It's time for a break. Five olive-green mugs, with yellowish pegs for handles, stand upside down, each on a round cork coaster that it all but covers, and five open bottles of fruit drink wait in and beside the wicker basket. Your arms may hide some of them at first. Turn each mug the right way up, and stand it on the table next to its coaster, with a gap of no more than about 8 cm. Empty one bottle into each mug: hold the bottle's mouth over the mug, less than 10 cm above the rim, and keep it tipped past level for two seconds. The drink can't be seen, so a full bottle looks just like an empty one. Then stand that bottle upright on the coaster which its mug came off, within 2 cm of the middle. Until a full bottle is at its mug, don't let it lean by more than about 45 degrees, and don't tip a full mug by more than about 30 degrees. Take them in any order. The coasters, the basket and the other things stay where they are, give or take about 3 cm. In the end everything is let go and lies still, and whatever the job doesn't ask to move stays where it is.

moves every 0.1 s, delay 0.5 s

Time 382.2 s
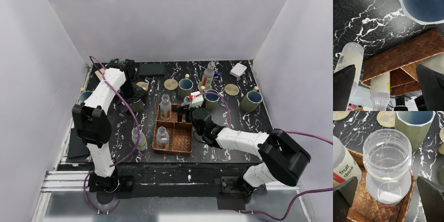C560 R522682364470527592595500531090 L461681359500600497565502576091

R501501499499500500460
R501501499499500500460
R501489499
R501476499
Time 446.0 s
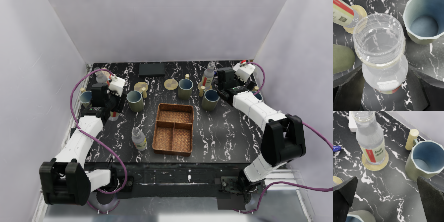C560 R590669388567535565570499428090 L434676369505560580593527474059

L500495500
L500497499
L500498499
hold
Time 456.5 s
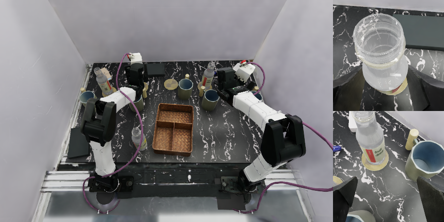C560 R590669388567535565570499428090 L456679419482532593598502518059

L498499500
L498499500
L498499500
L498499500
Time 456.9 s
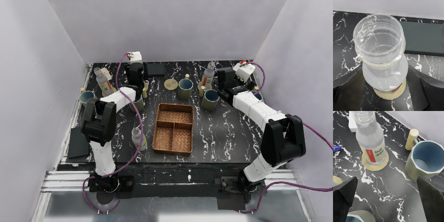C560 R590669388567535565570499428090 L456677420482529594598501518059

L498499500
L498499500
L498499500
L498499500
L498504500
L499508500
L500512500
L500514500
L500513500
L499513499
L500513498
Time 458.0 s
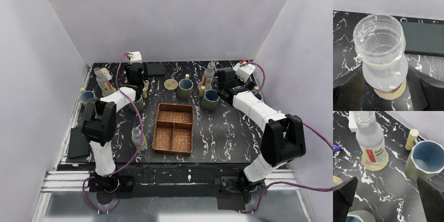C560 R590669388567535565570499428090 L456678420482529594598501519059

L500514498
L500514499
L499512499501500500533
L499509499501500500533
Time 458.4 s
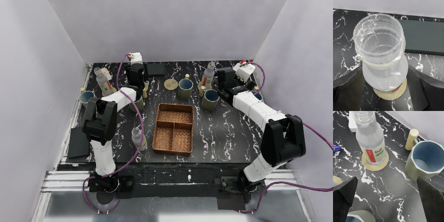C560 R590669388567535565570499428090 L456680420482530594598501519059

L500506498501501500531
L500514495497501501505
L500521492493501502500
L499524491492501503500
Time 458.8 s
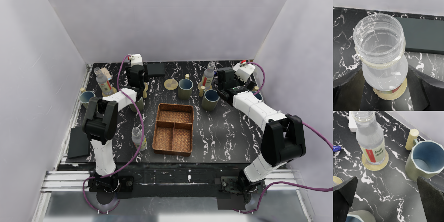C560 R590669388567535565570499428090 L456682420482530594598501519059

L499524491492501503500
L498522492492501503500
L499517494494501502500
L500510497496501501500
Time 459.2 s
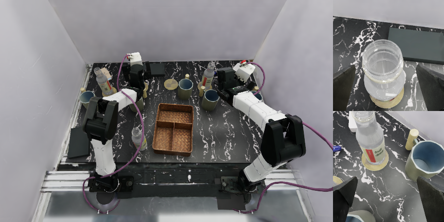C560 R590669388567535565570499428090 L456677422481522596598497520090

L501506498
L502503500
L502501500
hold
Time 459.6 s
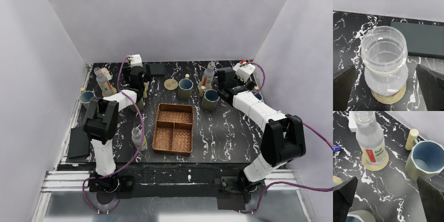C560 R590669388567535565570499428090 L456682420481527595598500520090

hold
hold
R490501493500498500500 L502493493
R480502486500497500500 L504487484
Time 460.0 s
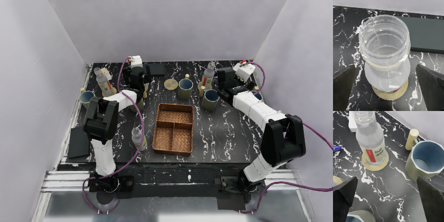C560 R590669388567535565570499428090 L456683419481529594598501520090

R470503478500493500500 L505478475
R465502471501492500500 L507464469
R467498467502491500500 L509449468505501499500
R469495468504491500500 L506446468506500499500
R470496469503490500500 L495452472503505499500
R469498470503489500500 L485461476500510499500
R468498472504487501500 L477468485497516500500
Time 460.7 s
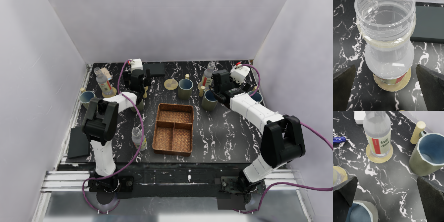C560 R581672384562537569575498434090 L456686414482533593598504518090

R468498472504486501500 L472471492497520501500
R467498473504485501500 L473473499497523502500
R466497474504484501500 L478474502497525502500
R465498474503483501500 L484468507498527501500
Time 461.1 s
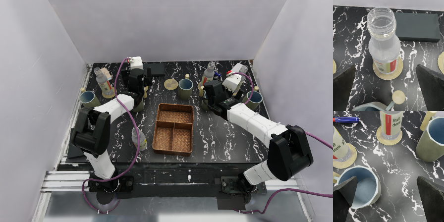C560 R570672375552537577583498445090 L458671406487529595599501513090

R465499474503482500500 L485459511501528501500
R464499474502481500500 L485458514501528500500
R462500474502480501500 L485466515500528501500
R461501474502480501500 L488480512497524501500
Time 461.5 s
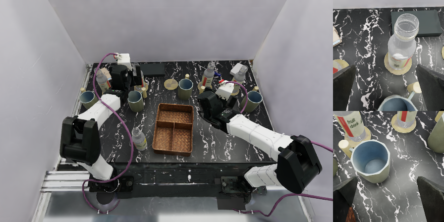C560 R559672366539535585591500459090 L446668404501536593600500499090

R461502473502479501500 L491489507496521501500
R461502473502479501500 L499494501497515500500
R461501473501478501500 L504494499499511500500
R460500473501478501500 L506494498500507500500
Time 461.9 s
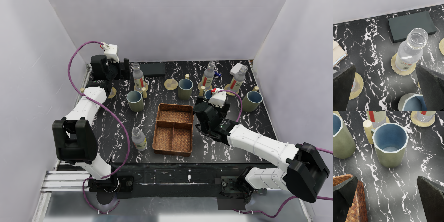C560 R548672357523533591597500476090 L438655409521534592598499478090

R460500473501478501500 L505493500501505501500
R460501472502477501500 L503491502502503501500
R460502472502477501500 L501489503503503501500
R460501472502477502500 L501489503503502501500
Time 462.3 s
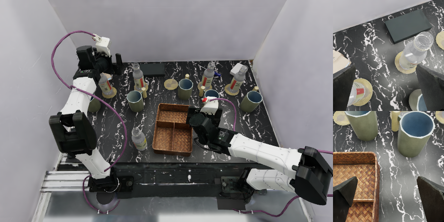C560 R536673349504532595600501496090 L434654411533537587594497465090

R458499472502477502500 L501494502
R458499471502476502500
R457500471502476502500 L499502501
R457503471501476501500 L499502500
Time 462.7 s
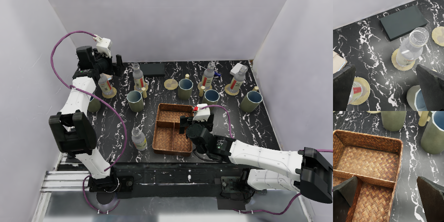C560 R525674340484532593599500517090 L435654410536538585593497463090

R456504471501475501500
R455506470501475500500
R454505470502474500500
R454504470502474501500
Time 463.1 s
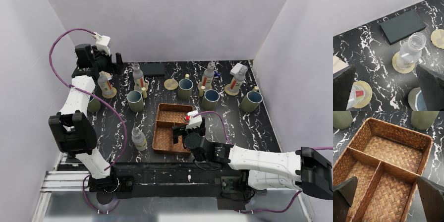C560 R514673332464530588593501537090 L436652411537536586592499461090

R455501472502475502500
R463498478502480503500
R466494481502482504500
R468491484502484504500
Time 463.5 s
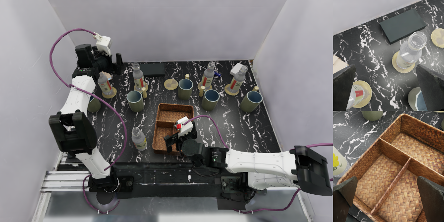C560 R503675324447530579583501556090 L436652411537537585592498461090

R469490486502485505500
R470489487502486505500
R473486489502488506500
R475484492502490506500
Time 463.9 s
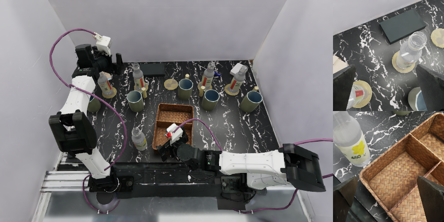C560 R494679318434532568571499570090 L436652411537537585592498461090

R476483494502491506500
R476484495502491506500
R476486495501491505500
R477487496501492505500
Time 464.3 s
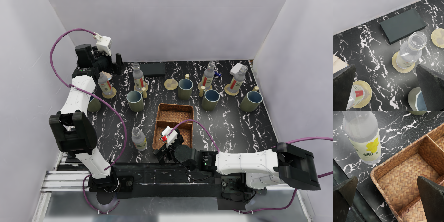C560 R489681315428533561564498577090 L436652411537537585592498461090

R480486497501493506500
R483486498502494506500
R486485498502495506500
R488485499502496505500
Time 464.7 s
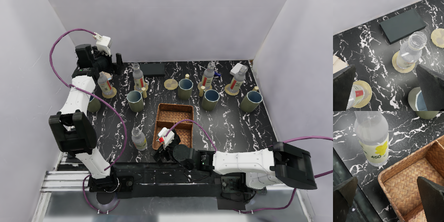C560 R486681314424532557560498580090 L436652411537537585592498461090

R489487500502497505500
R489487500501497505500
R490487500501498505500
R493490500501499504500
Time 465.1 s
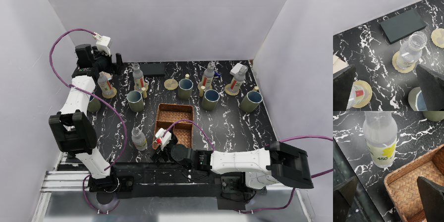C560 R484680313422532554557499582090 L435652411537537585592498461090

R496494501
hold
hold
hold
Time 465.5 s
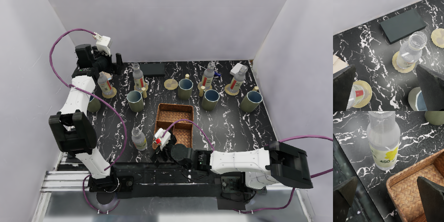C560 R482679312420530553555500584090 L435652411537537585592498461090

hold
hold
R495503505
R488505509
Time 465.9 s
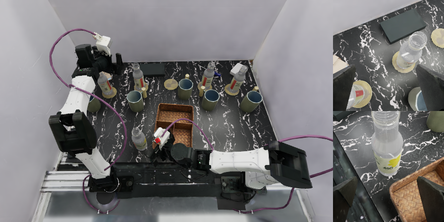C560 R480677312419527552554500584090 L435652411537537585592498461090

R479508514
R474509516
R480506511
R482503510
R484501508
R484499509
R485502508
